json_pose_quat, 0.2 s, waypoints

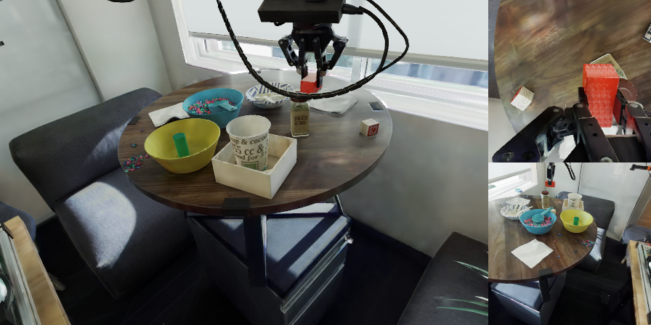R 728 -237 155, 10 3 -100, -25 97 0, 29. Camera 233 -571 383, 51 62 -59, 71 -69 -11
{"arm": {"position": [0.728, -0.237, 0.155], "rotation": [0.049, -0.126, 0.991, 0.009], "gripper": 0.029}}

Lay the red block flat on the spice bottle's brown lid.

{"arm": {"position": [0.734, -0.213, 0.170], "rotation": [0.062, 0.050, 0.997, -0.001], "gripper": 0.000}}
